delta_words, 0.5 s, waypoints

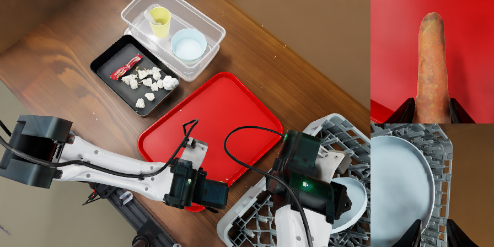R 341 542 -22, 86 46 -21, 39 -87 -30, 24. L 12 700 62, 9 95 30, 93 2 -36, 32. Camera 772, 1 96 27, 100 -1 0

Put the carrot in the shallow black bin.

R left 7 up 15 away 9 tipaway 4 cw 1 tipright 2 open 1 L left 45 up 11 away 75 tipaway 1 cw 6 tipleft 2 close 32
